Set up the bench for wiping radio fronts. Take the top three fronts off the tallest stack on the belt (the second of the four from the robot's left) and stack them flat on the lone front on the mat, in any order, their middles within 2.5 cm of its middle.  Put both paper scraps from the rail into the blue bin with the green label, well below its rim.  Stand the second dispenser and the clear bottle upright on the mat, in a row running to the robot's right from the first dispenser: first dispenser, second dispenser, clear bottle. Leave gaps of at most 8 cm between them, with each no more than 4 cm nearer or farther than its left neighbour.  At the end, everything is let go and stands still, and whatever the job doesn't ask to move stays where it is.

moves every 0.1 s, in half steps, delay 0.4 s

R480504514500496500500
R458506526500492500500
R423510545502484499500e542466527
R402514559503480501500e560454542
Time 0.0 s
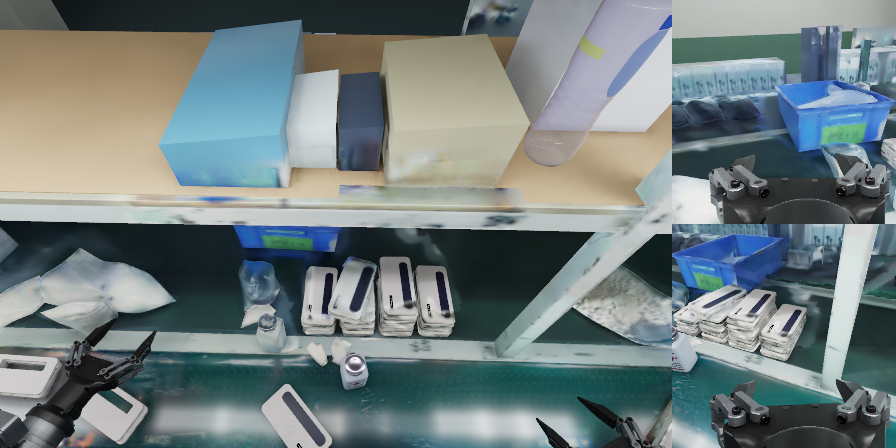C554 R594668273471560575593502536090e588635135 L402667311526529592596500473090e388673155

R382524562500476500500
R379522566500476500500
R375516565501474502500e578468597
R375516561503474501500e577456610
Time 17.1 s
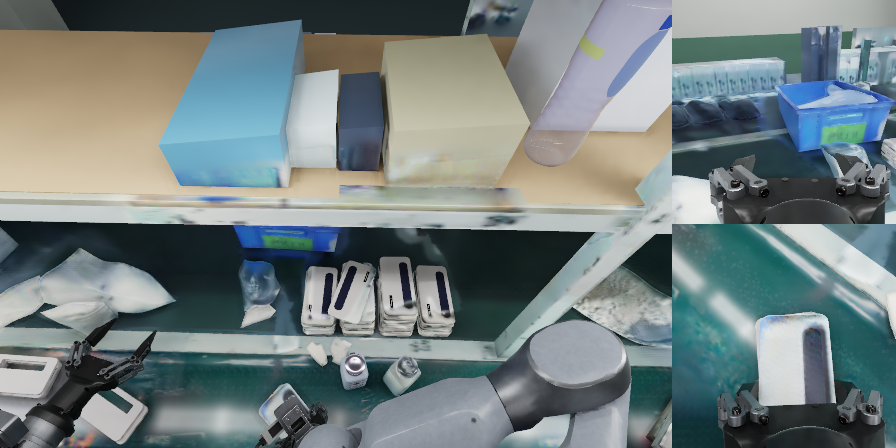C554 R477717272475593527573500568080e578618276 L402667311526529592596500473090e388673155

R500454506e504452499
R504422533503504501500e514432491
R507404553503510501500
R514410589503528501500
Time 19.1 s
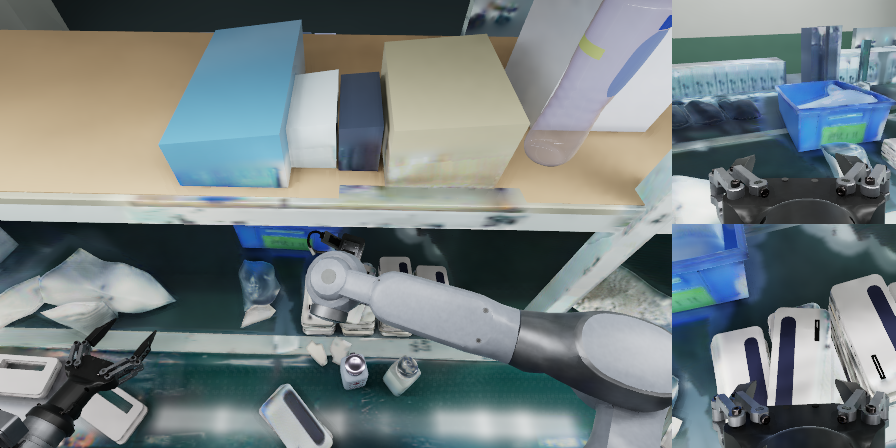C554 R509692339512593535595500468088e581607274 L402667311526529592596500473090e388673155

hold
hold
hold
R503514503
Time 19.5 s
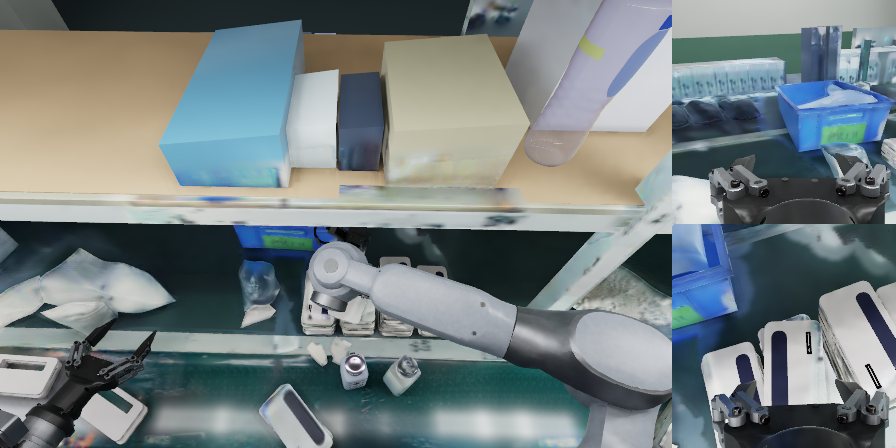C554 R510692341514593535593500464088e580608274 L402667311526529592596500473090e388673155

R504530505
R505538507
R503534508
R503528509e499528503
R503528509e500528500
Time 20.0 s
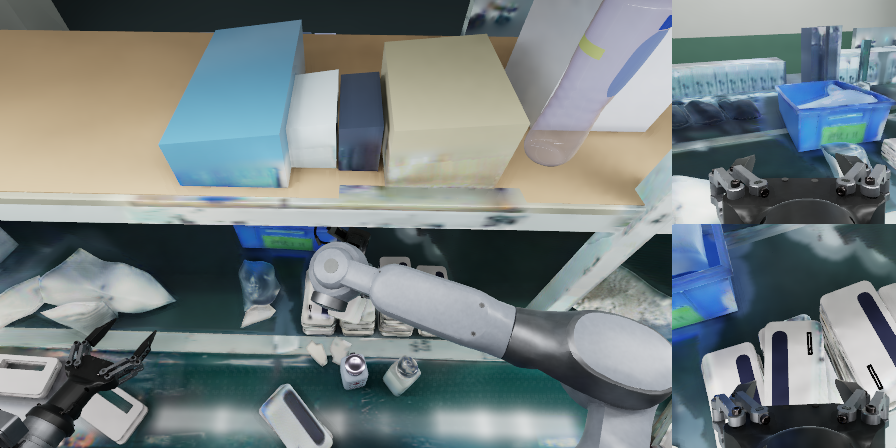C554 R510694342514593535593500464088e580610275 L402667311526529592596500473090e388673155

R501518504
R499504503
hold
hold
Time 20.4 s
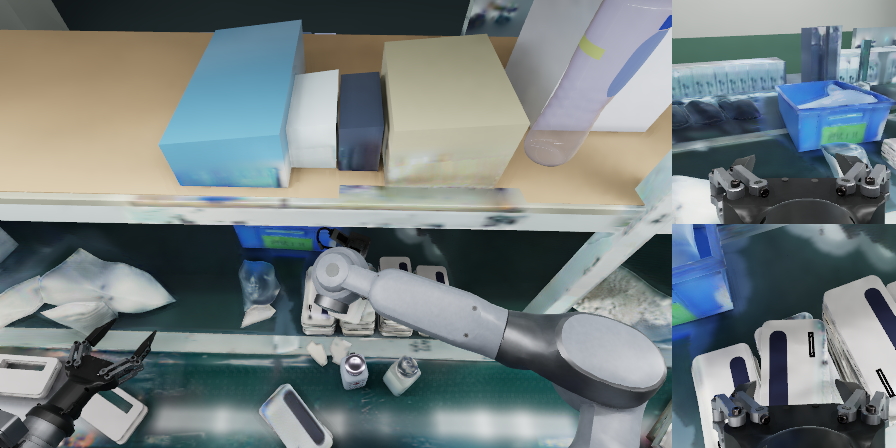C554 R511700344514593535594499465088e580613275 L402667311526529592596500473090e388673155

R497500499500500500460
R497500499500500500460
R498500501501500502460
R500500500501500502460
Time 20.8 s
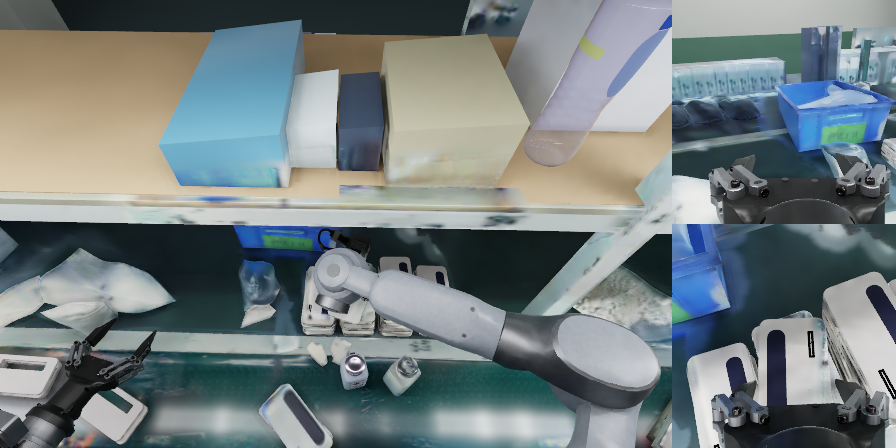C554 R512701344514593535593499464088e580615275 L402667311526529592596500473090e388673155

R502500499500500500460
R497480491
R494460485
R463456463501486502490
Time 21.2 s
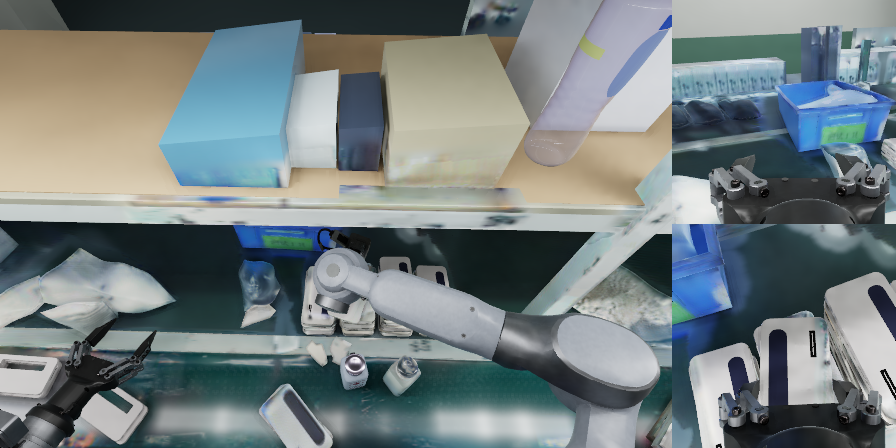C554 R511701344513593535593500464079e580614275 L402667311526529592596500473090e388673155

R436468442501474502490
R412486422500462500490
R401492417500458500490
R401496411500456500490
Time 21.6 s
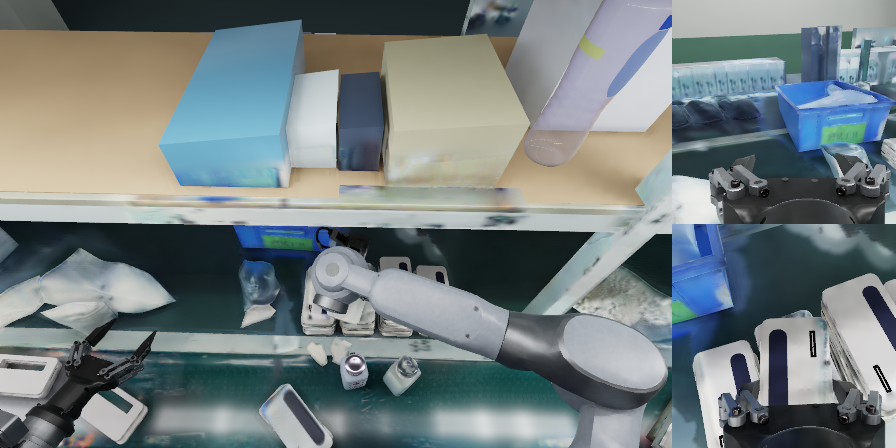C554 R509695341513593536594500467079e580613275 L402667311526529592596500473090e388673155

R405496409500456500490
R424500402500454500490
R442502400500454500490
R465506400500454500490
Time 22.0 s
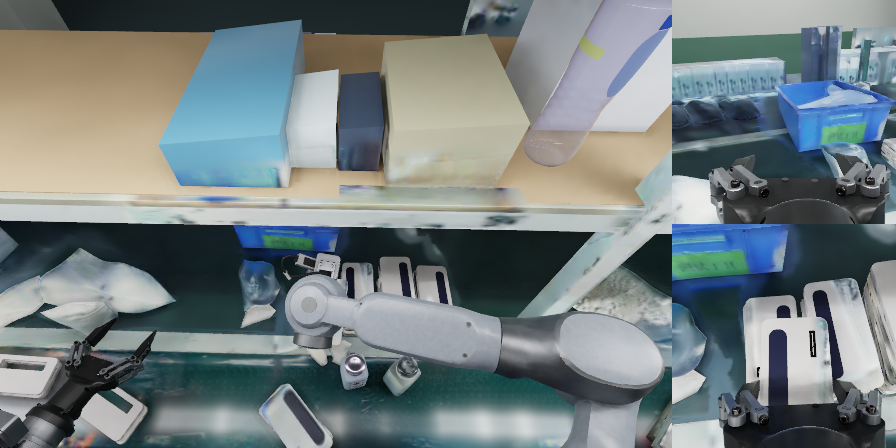C554 R493694327504593537600500490079e578611276 L402667311526529592596500473090e388673155

R478508399500452500490
R492510396500452500490e526482484
R497510393500454500490e526482484
R503514403499454498490
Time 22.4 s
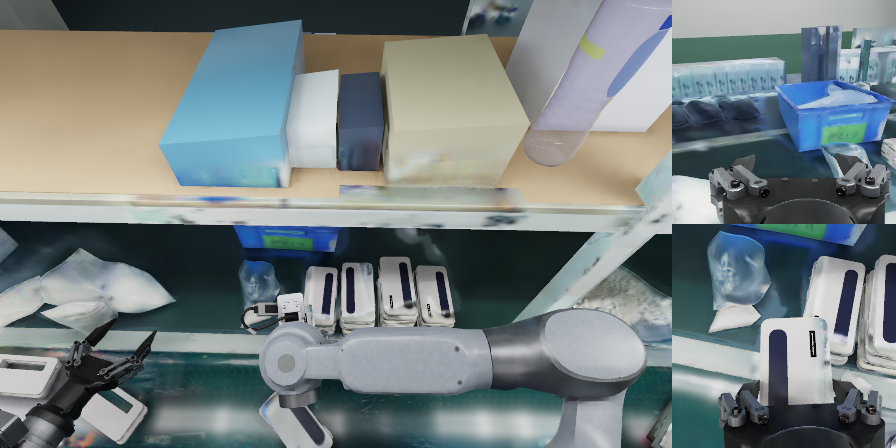C554 R478694307492593537597500523079e575610278 L402667311526529592596500473090e388673155

R501520410497454499490
R503542428498472501490
R506564436498488501490
R506566453e488528509
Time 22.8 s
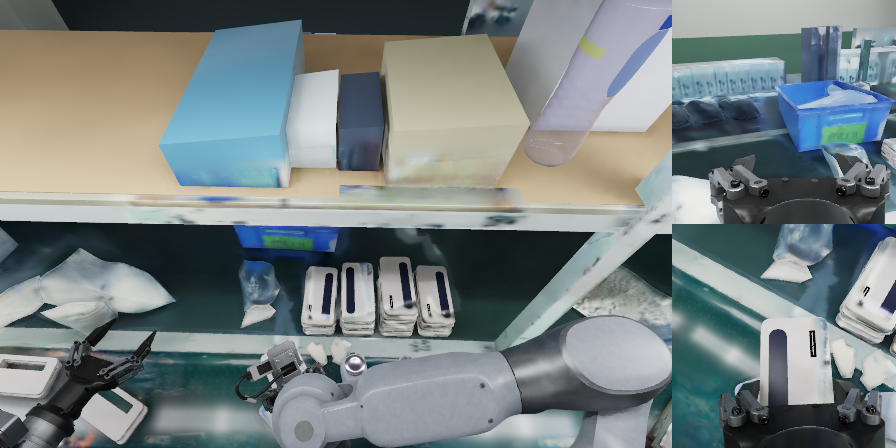C554 R476696287480592532584500554079e579609275 L402667311526529592596500473090e388673155

R506558470e484516510
R505542490
R504534494
R500518500
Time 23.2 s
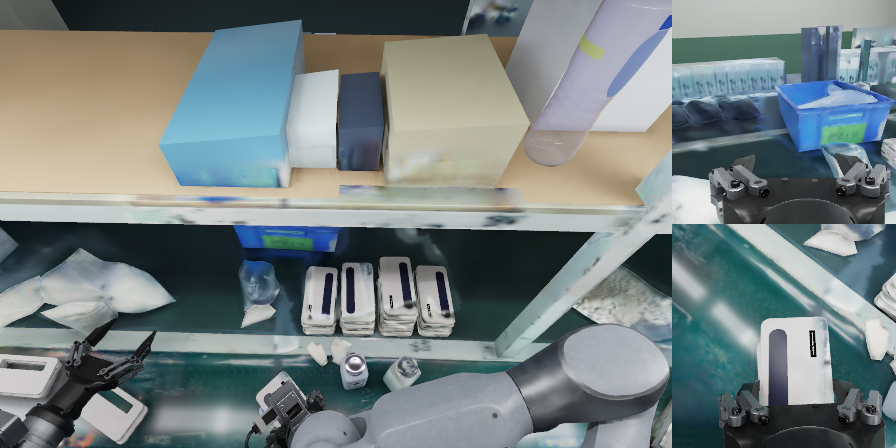C554 R476705275474592528573500568080e582614274 L402667311526529592596500473090e388673155

R502508499e493496505
Re495492504
hold
hold
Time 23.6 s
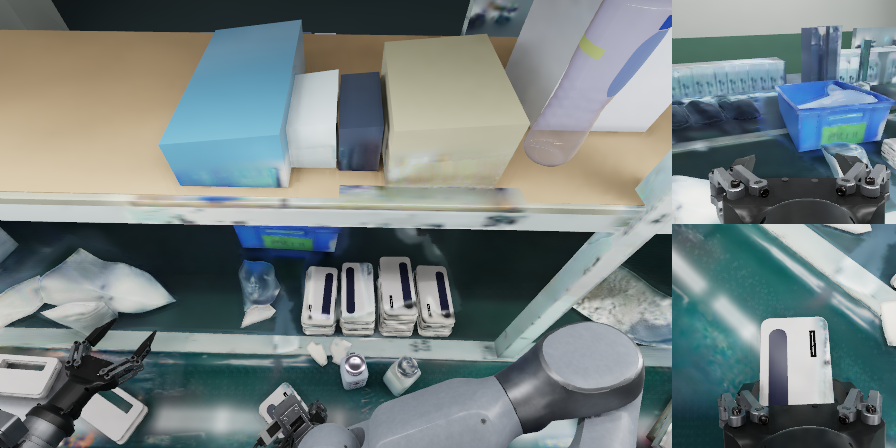C554 R477712272474593528573500569080e580616275 L402667311526529592596500473090e388673155

hold
R498500501500502500514 L500500500500500500463
R499498503 L500500500500500500463
R500476506 L500500500500500500473e472470489
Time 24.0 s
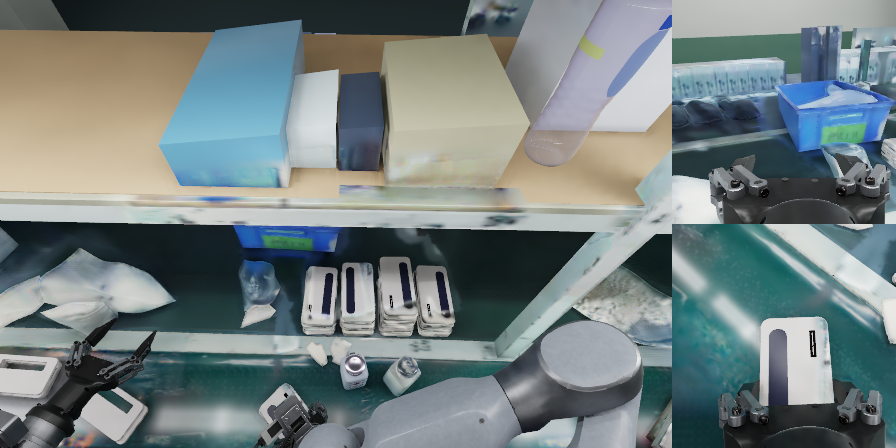C554 R477713272474593527573500569080e580616275 L402667311526529592596500473090e388673155

R502454512500500500496 L500500500500500500491e464460488
R505418526502500499493e520430484 L515510501494502502500
R510392533502500499495e526410473 L525510506494500502500
R534388558505502502500 L547510511492500503500e447468519
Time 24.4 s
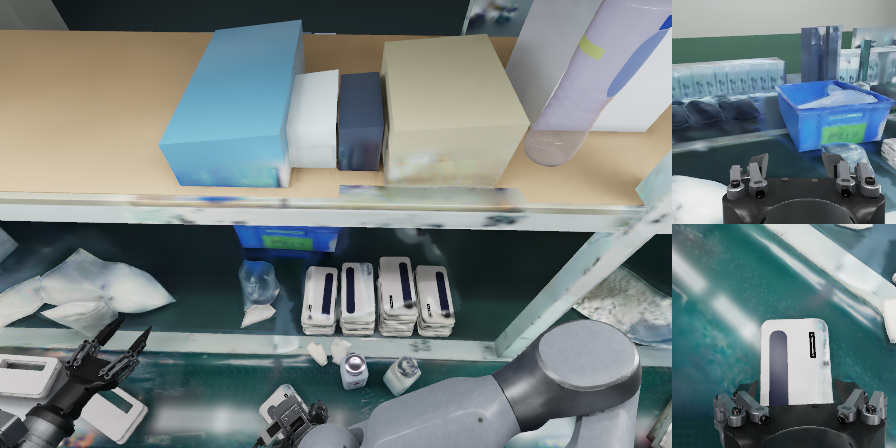C554 R477712272474593527573500568087e580614275 L402667311526529592596500473058e387672155

R560402570506504504500 L562516513488502502500e431464532
R581418577505508502500 L583528512482504504500
R587428579503508503500e576452400 L591530516482504504500
R592430577503510503500e559428393 L601524518482506504500e394448611
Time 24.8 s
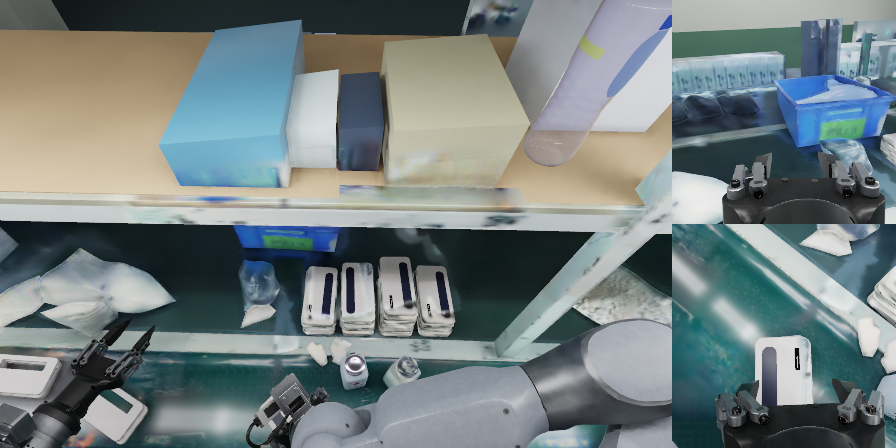C554 R480693279475593527573500568083e587601268 L405669312524533591597500475053e381669158

R599426579505510502500 L597532515481504505500e387430640
R601420565505510502500 L597536513479504506500
R613414559506512498500 L596540512479504506500
R612408544513520500500e482398359 L593536510479502508500e477478675
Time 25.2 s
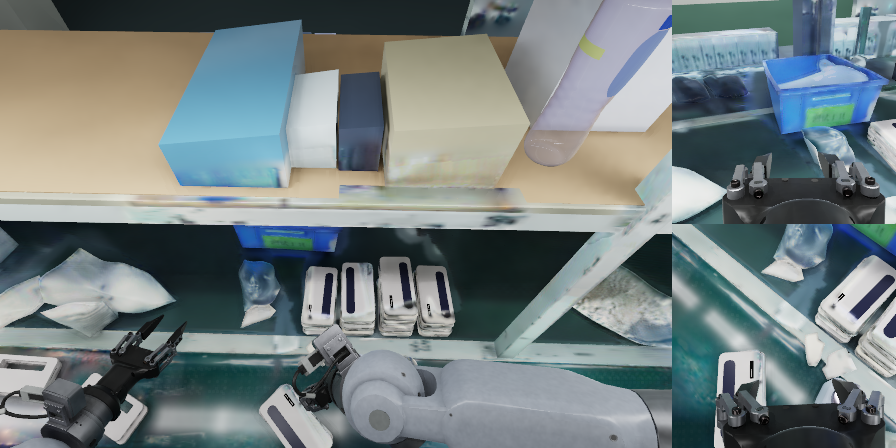C554 R495680291474592529575501566083e600590251 L419674316523544587597500474053e370666170

R611402534520530503500 L588542508476502509500e498484675
R595400510521528509500 L585538505474502510500
R590398495521526509500e489476342 L582538504471500508500
R589394486520528508500e468474339 L576534498472490506500e580524641
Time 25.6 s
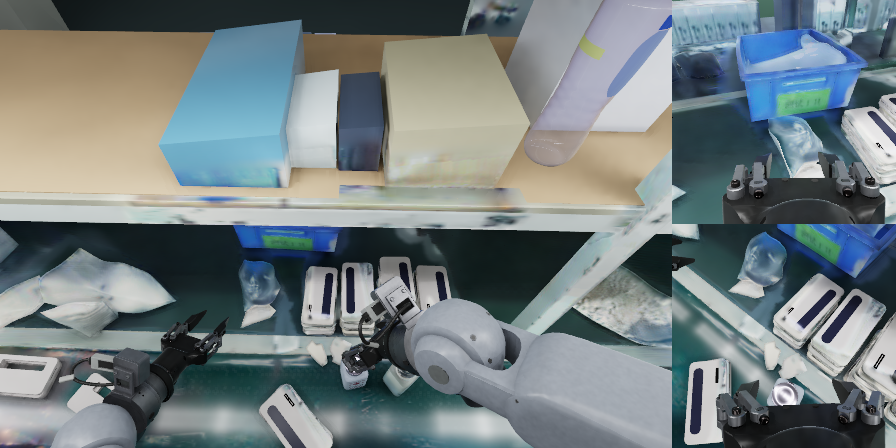C554 R517660304475590536581499559083e600563221 L441680320523558578596499472053e358660206

R589394482519528506500 L566532493474478505500
R583392482520526508500 L563532479474474503500
R580390486520526508500 L539528477476470511500e543250680
R576382491522528507500e419482391 L523524475477466513500e571276642
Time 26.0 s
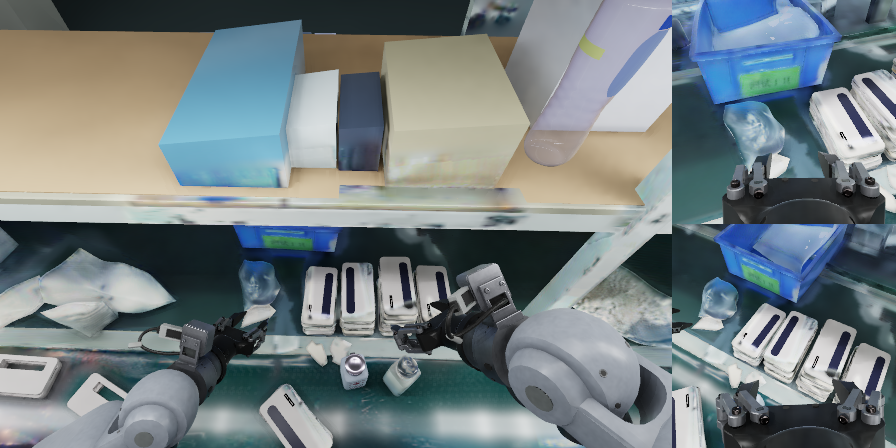C554 R534642305477583551590498544083e599557195 L458685321521570568596499471053e364658236

R570376498522530507500e416484410 L514520474477464513500e593318602
R557370505530520506500 L509518478478466510500
R546366509538510505500 L508524476475466507500
R531362514541506506500e463516445 L506534476474464505500e569452530
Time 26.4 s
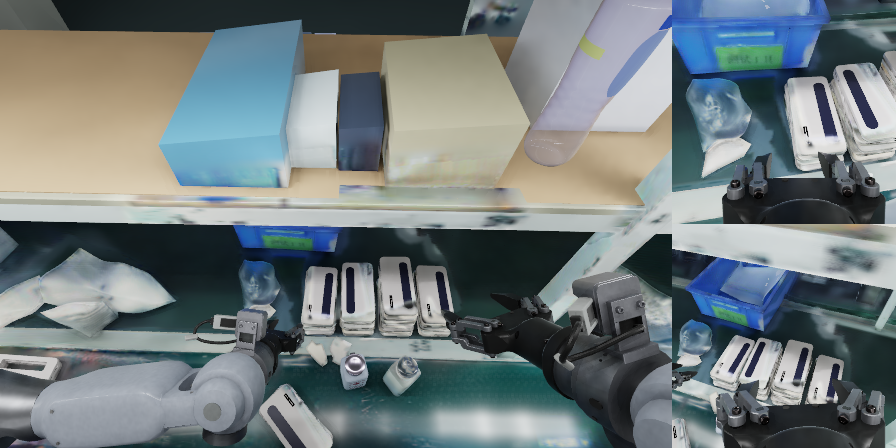C554 R552617302484573567597499524083e588556166 L477688316511581557599494489053e379631271

R524362519540506504500e446494458 L506536481476464505500e561474522
R522364520537508503500 L500542483475464501500
R512364521538508505500 L496544482476464498500
R513368536539508503500e490492502 L493548481475462496500
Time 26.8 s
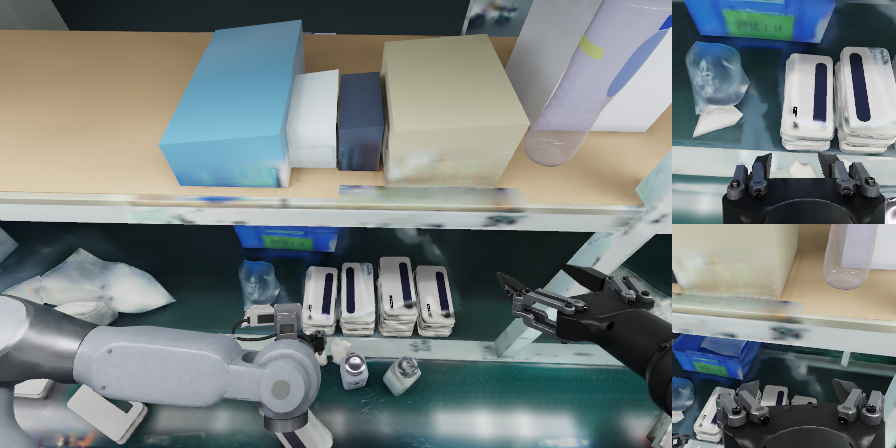C554 R560590303488553584599500514083e580557152 L484690312499589546600497509053e396610284

R515376546539508503500e505486519 L495552481475464496500
R520422554522526502500 L490552484475466496500
R519460557505540502500 L487550483478470498500
R510486556499538496500e458434560 L486544484480474499500
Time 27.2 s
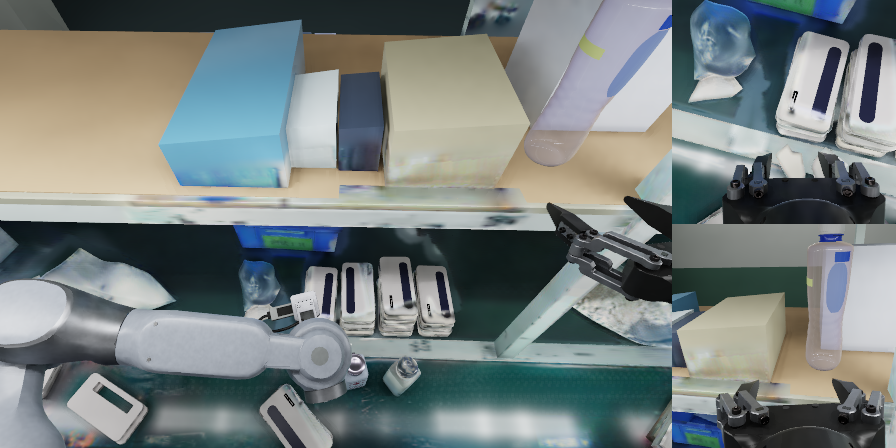C554 R563565308491531595600500509083e574556148 L488695311494593535596496526053e405609288

R511494553499532496500e489452568 L485540482480476499500
R504502541500522500500 L482532481483480500500
R502498529500516500500 L482528479485484501500
R503500514500508500500e516494526 L481522477488488502500
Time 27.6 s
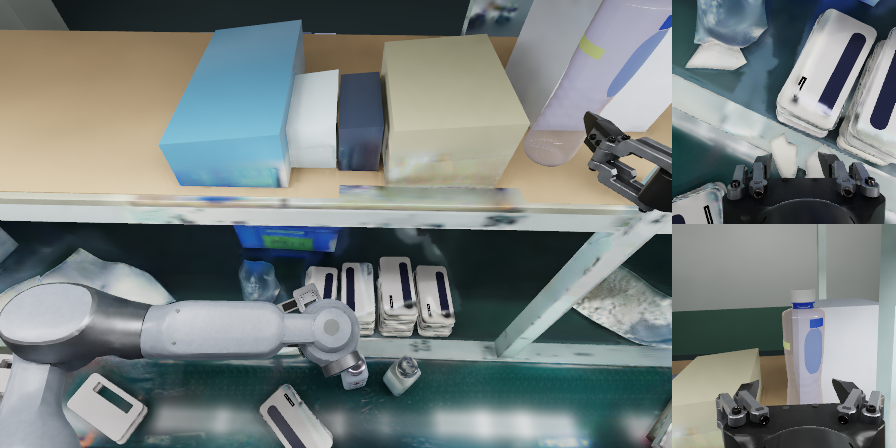C554 R568550318512517598599500488083e568548155 L490703311493597524590496543053e407615288

R496500508e517502511 L479518478489490504500
L479514478489492504500
L479514478489492504500
L479514478489492504500
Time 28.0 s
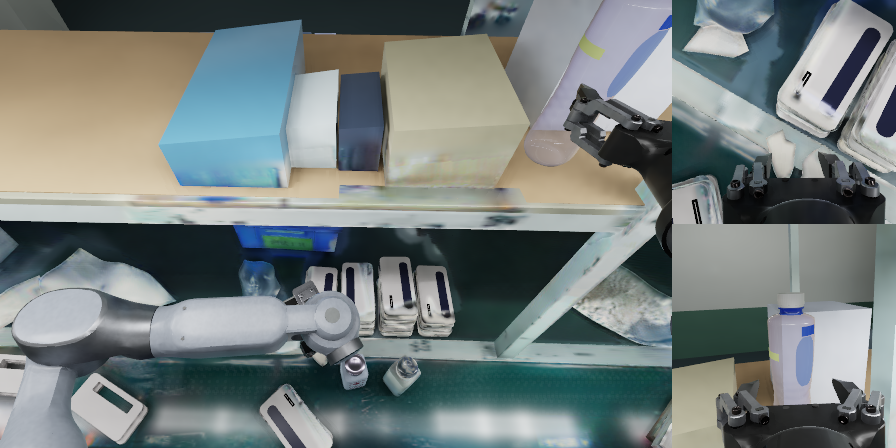C554 R570550325527518595596500473083e566541165 L491706312493598520587496549053e408620288

L479514478489492504500
L484510487492494503500
L491506493496496501500
L494502496
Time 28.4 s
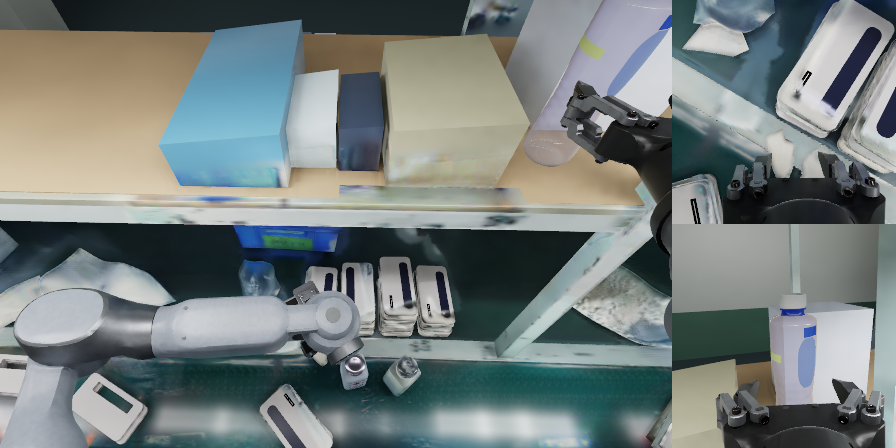C554 R570550326527517595596500473083e568541166 L491707311493598519587497550053e408620288

L497500497
hold
hold
hold
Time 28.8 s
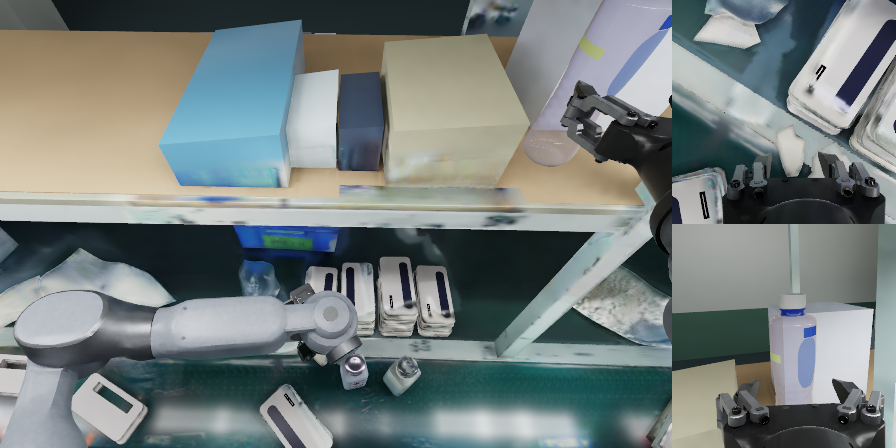C554 R570550326527517595596500473083e568541166 L489708309492598516585499552053e407621288

R504504518 L496518501500502500500
R511506536 L492534503
R516506549e556504558 L491540503
R515506552e571512566 L494536507e495540493
R511508553 L496526506e497538492
R512504551 L499516498
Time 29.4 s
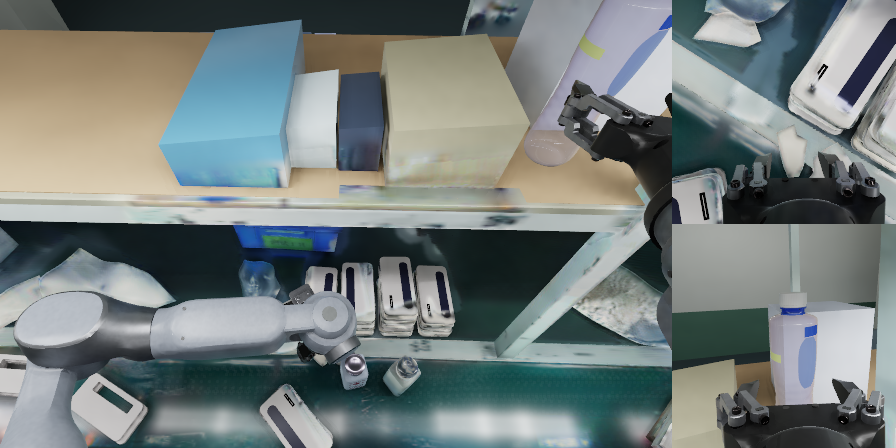C554 R570551328527517595596500473083e569541169 L489710309492598515585499552053e407623288

R513502542e539512549 L501508502
R511504534e549520546 L501508504
R502502518 L501506504
R500498504 L501502504
